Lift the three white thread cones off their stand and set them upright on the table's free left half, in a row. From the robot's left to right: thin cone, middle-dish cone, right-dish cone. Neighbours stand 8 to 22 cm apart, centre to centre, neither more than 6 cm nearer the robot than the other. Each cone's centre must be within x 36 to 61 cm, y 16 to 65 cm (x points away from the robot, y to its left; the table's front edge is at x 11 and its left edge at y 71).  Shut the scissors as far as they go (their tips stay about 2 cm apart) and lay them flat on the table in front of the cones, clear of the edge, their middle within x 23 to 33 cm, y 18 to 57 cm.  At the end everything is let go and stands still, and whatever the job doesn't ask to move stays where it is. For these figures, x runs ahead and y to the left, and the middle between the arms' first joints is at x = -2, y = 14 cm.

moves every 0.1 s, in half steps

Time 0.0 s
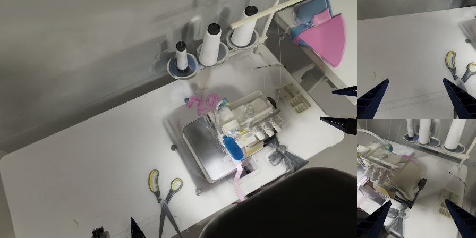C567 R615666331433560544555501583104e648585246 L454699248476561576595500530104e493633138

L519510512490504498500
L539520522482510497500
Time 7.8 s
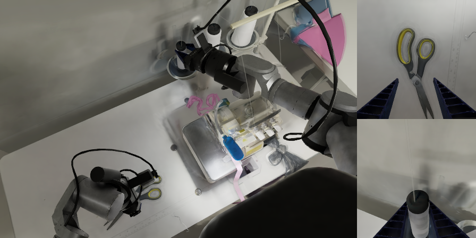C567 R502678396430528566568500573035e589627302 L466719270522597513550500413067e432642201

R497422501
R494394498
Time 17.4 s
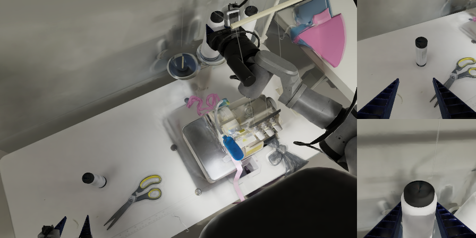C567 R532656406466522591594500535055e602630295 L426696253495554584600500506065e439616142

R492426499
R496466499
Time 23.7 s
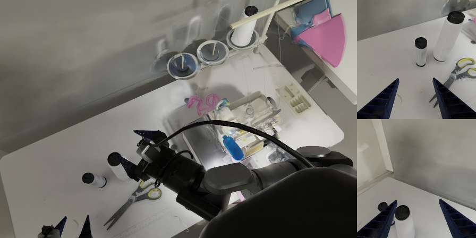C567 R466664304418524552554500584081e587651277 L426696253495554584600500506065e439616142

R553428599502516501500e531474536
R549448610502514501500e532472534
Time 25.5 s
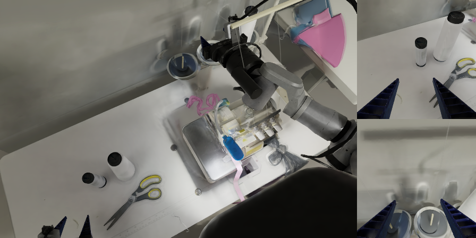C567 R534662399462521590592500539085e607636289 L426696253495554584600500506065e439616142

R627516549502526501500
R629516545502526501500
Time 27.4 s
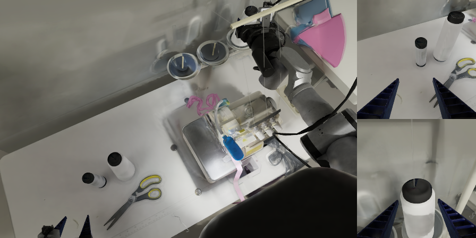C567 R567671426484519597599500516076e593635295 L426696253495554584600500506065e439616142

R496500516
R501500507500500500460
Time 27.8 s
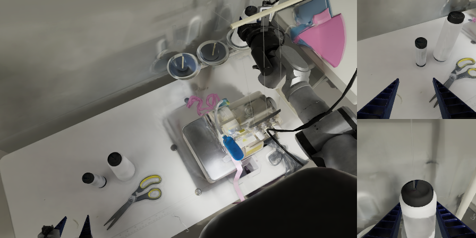C567 R567672427484519597599500516057e591634296 L426696253495554584600500506065e439616142

R499494502500500500460
R499478502500500500460
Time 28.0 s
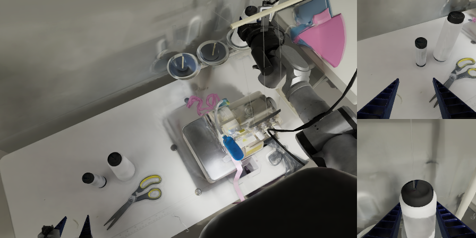C567 R567671427485520597599501515057e592634297 L426696253495554584600500506065e439616142

R497460501500500500460
R496422500
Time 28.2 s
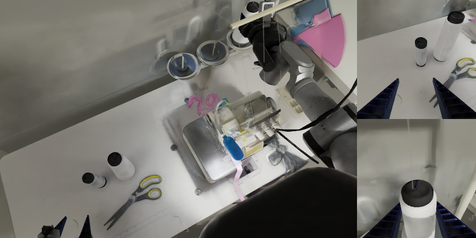C567 R568666428485520597599501515057e596631297 L426696253495554584600500506065e439616142

R494394498
R492404499
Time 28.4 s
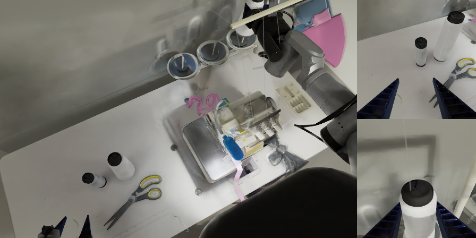C567 R568655428486520597599501515057e603626299 L426696253495554584600500506065e439616142

R488434497
R492470499
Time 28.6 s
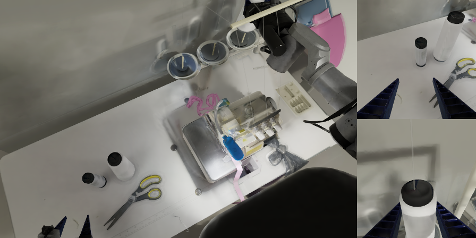C567 R568650427485520597599501515057e605622299 L426696253495554584600500506065e439616142

R497486501
hold
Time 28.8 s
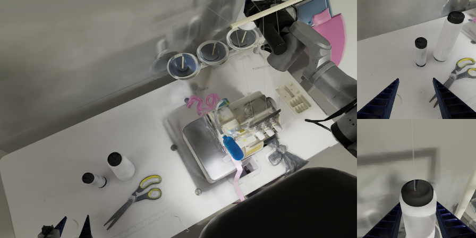C567 R567649427485519597599501516057e606622299 L426696253495554584600500506065e439616142

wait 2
R474500485501494498490
R451498472501488498490
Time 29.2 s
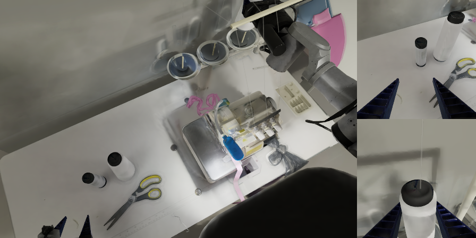C567 R564649426482519597598500518057e606622299 L426696253495554584600500506065e439616142

R416502451500478500490
R397502439500472500490
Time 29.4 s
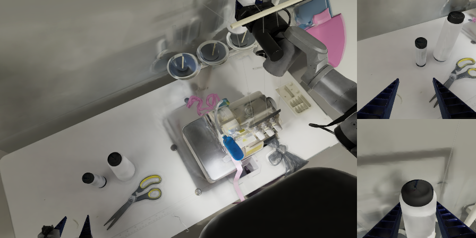C567 R555649421474519595596500526057e608623298 L426696253495554584600500506065e439616142

R383504432500468500490
R383502432500468500490
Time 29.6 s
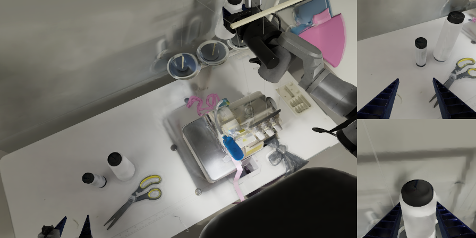C567 R543649414463519591593500537057e608623297 L426696253495554584600500506065e439616142

R381504431498470499490
R379502430498470499490
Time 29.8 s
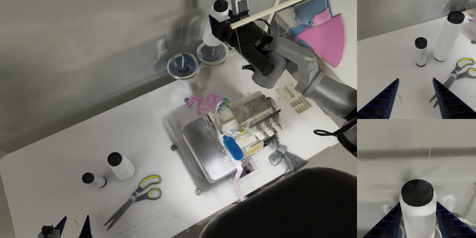C567 R531650407454520587588500547057e608623298 L426696253495554584600500506065e439616142

R377496429500468500490
R377498429501468503490
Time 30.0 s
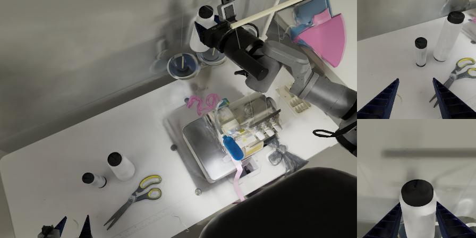C567 R518649400445519581582500557057e606623298 L426696253495554584600500506065e439616142

R385500422499470502490
R390500415500472500490
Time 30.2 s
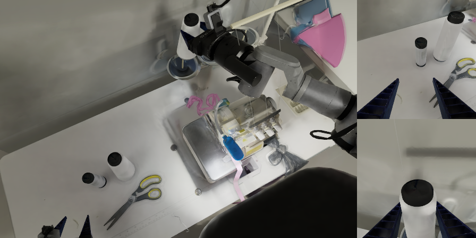C567 R507650391436519575576500565057e604624299 L426696253495554584600500506065e439616142

R404496401500478500490
R417498389500484500490
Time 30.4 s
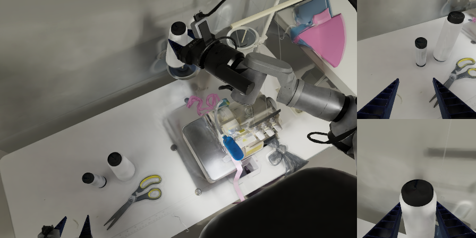C567 R497649381432519570572500570057e603626298 L426696253495554584600500506065e439616142

R440502375500490500490e497548471
R456506368
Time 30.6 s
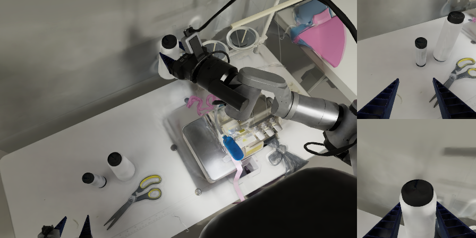C567 R492649369430520569570499572057e602630295 L426696253495554584600500506065e439616142

R474504365499500504490
R486502363499504504490
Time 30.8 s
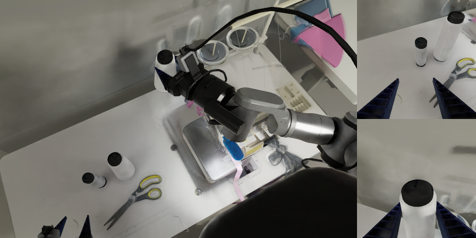C567 R490649355431519570571499571057e602637290 L426696253495554584600500506065e439616142

R488518362497504501490
R482528361497502501490
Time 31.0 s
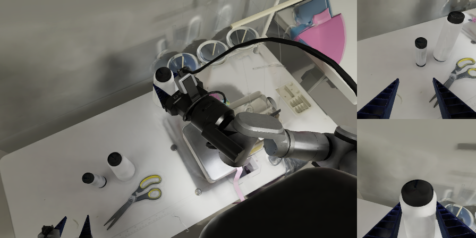C567 R489651342432518571572499569057e601643283 L426696253495554584600500506065e439616142

R475554374
R467570383
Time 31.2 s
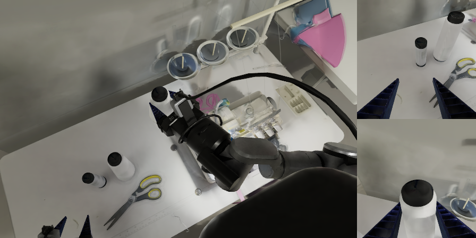C567 R486656329432518571572499569057e598650275 L426696253495554584600500506065e439616142

R462594401496496500490
R457608414496494499490
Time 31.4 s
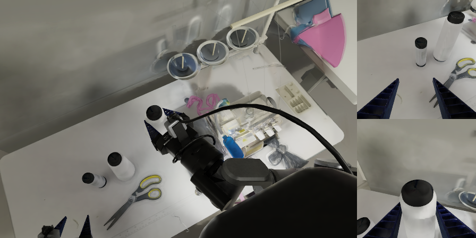C567 R481665320431517570571500570057e595654267 L426696253495554584600500506065e439616142

R457618425497492497490
R453616429496490499490e469526427
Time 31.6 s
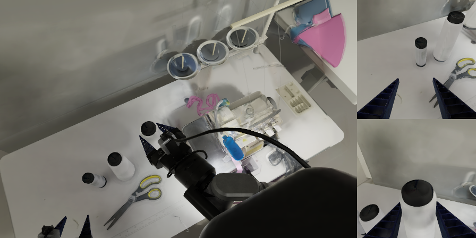C567 R476676312429517568569500573057e592657261 L426696253495554584600500506065e439616142

R467604448497494497490e472518441
R479588461497496497490
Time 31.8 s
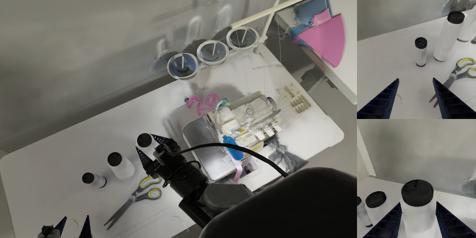C567 R473685308427518566568500574057e589659255 L426696253495554584600500506065e439616142

R487564478
R493552484
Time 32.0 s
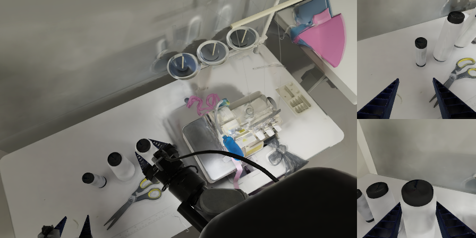C567 R472691306427519566567500574057e587660253 L426696253495554584600500506065e439616142

R499542493
R499538493
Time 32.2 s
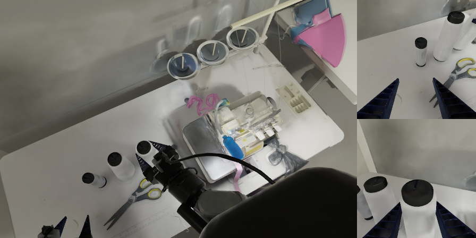C567 R472695306427519566567500574057e586660253 L426696253495554584600500506065e439616142

R500524496e495498513
R500514496e497498518
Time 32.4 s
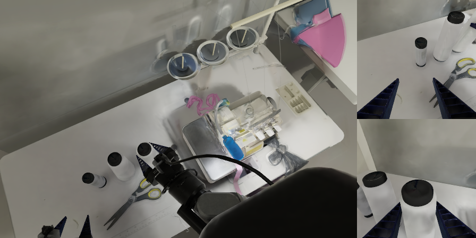C567 R472697305427519566567500574057e586660254 L426696253495554584600500506065e439616142

R498504499500500500526
R498502499500500500526
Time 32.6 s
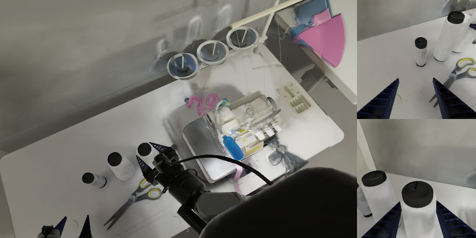C567 R472697305427519566567500574069e586660255 L426696253495554584600500506065e439616142

R498500499500500500522
hold
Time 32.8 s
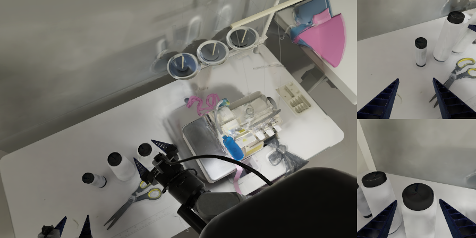C567 R472697305427519566567500574081e586660255 L426696253495554584600500506065e439616142

hold
hold
R508484490
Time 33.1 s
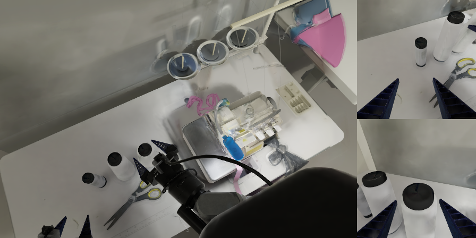C567 R472697305427519566567499574082e586660255 L426696253495554584600500506065e439616142

R517464483
R527442474499500502506
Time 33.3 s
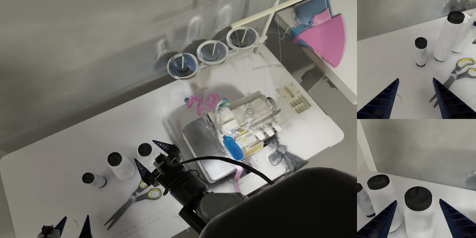C567 R474692303427519566567499574083e589659254 L426696253495554584600500506065e439616142

R532432470499500502506
R525444475499500502506
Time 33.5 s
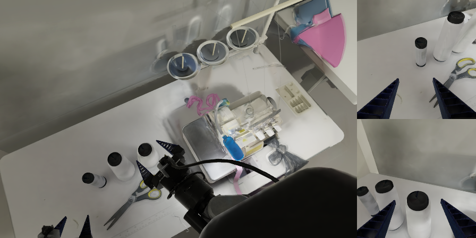C567 R477685301427519566567499574087e593659253 L426696253495554584600500506065e439616142

R518460481
R511482489
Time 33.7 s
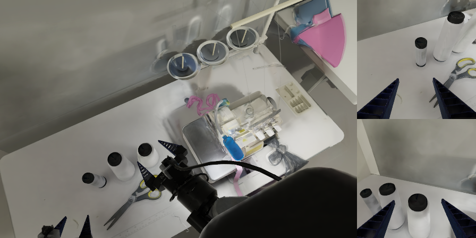C567 R478682299427519566567499574089e595658253 L426696253495554584600500506065e439616142

R504496495
hold
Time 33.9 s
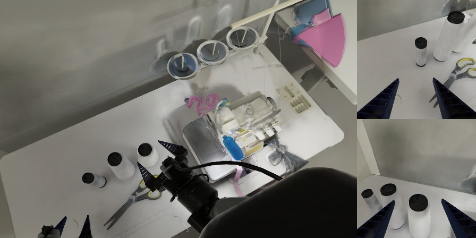C567 R479682299427519566567500574089e595658252 L426696253495554584600500506065e439616142

hold
hold
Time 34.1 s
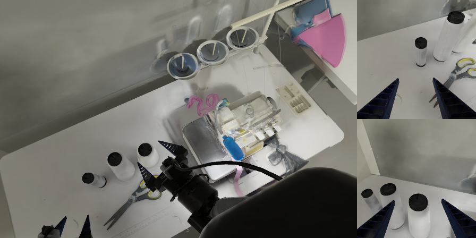C567 R479682299427519566567500574089e595658252 L426696253495554584600500506065e439616142

hold
hold
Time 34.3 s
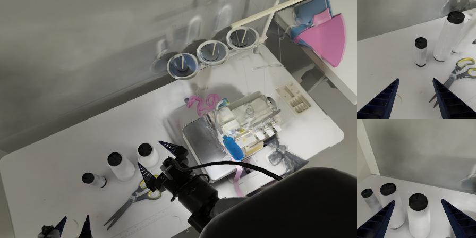C567 R479682299427519566567500574089e595658252 L426696253495554584600500506065e439616142

hold
hold
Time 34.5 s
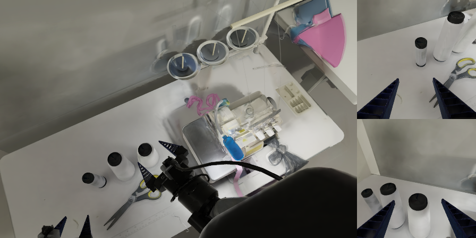C567 R479682299427519566567500574089e595658252 L426696253495554584600500506065e439616142

hold
hold
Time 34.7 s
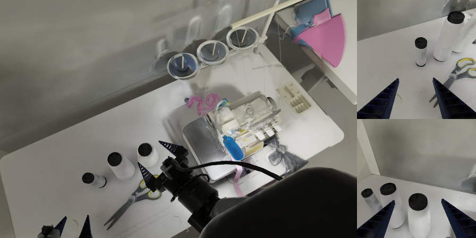C567 R479682299427519566567500574089e595658252 L426696253495554584600500506065e439616142

hold
hold
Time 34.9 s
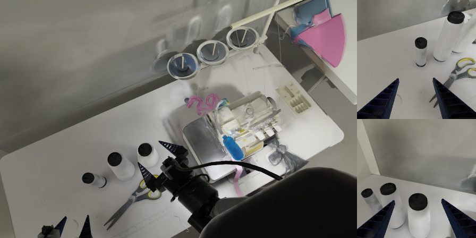C567 R479682299427519566567500574089e595658252 L426696253495554584600500506065e439616142

done
